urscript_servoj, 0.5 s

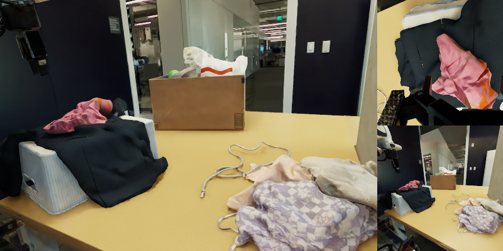R joints 15 0 11 -118 -6 124 45, 527 236 338, 13 -2 -99, 28 96 2, 88. Camera 190 -442 359, 80 53 -27, 53 -84 -6
servoj([0.2646, -0.0008, 0.1836, -2.0598, -0.0962, 2.1690, 0.7881])
rq_move(0)

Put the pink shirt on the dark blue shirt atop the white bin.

servoj([0.2616, -0.0036, 0.1836, -2.0651, -0.1011, 2.1765, 0.7934])
rq_move(1)
